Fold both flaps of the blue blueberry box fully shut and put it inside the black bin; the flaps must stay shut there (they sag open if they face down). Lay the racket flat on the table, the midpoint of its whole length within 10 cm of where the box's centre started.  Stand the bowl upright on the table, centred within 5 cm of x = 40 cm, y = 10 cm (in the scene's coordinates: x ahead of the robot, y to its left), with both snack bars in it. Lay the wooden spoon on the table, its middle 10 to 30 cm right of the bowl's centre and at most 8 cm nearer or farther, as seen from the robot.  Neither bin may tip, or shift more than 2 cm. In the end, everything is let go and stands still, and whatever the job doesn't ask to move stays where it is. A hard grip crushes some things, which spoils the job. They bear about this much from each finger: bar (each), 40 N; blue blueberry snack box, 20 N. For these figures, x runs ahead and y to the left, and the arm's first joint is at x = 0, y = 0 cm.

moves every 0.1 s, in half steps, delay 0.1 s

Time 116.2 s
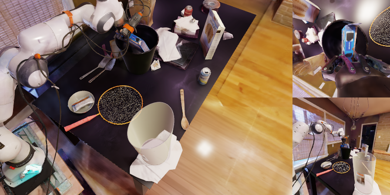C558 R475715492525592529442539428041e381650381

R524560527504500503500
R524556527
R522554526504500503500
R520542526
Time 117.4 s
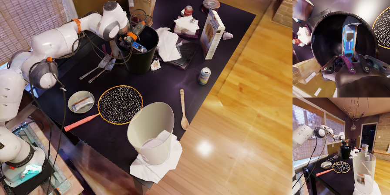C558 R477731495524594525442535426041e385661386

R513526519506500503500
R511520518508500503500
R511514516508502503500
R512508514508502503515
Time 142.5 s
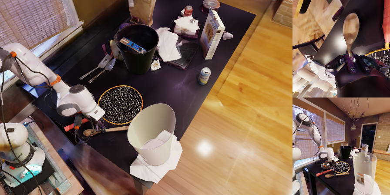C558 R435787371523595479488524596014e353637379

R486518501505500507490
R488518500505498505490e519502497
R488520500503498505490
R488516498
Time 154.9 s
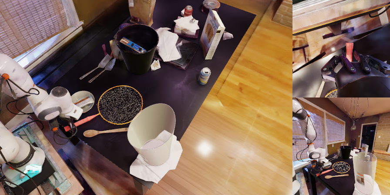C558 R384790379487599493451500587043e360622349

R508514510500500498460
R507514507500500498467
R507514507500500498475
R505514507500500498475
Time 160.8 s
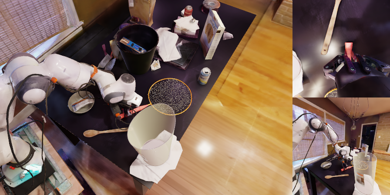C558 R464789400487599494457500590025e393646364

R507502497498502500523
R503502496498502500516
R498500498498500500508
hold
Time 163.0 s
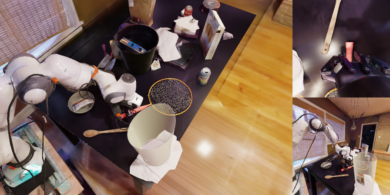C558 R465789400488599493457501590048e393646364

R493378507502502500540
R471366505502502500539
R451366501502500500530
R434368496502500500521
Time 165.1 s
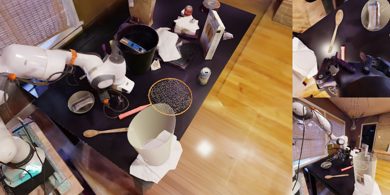C558 R455755400487599494457500591088e374628351

hold
hold
hold
hold
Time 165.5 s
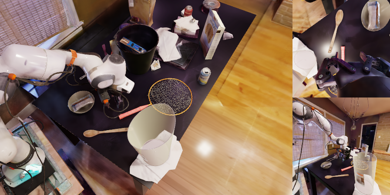C558 R455755400487599494457500591088e374628351

hold
hold
hold
hold
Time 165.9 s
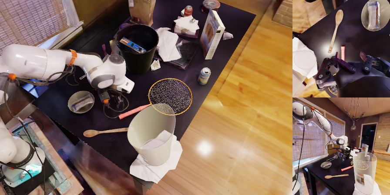C558 R455755400487599494457500591088e374628351

hold
hold
hold
hold
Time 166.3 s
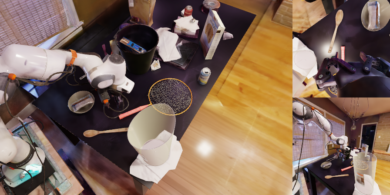C558 R455755400487599494457500591088e374628351

done
